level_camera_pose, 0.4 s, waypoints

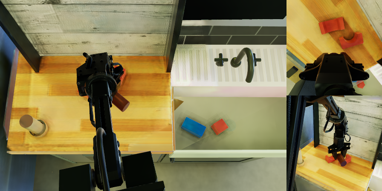R -71 648 210, -1 100 1, 64 0 77, 27. Camera 817, 1 95 30, 100 -1 0
R482662303499600501564500577027

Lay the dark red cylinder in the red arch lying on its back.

R468665311499600500551501586016
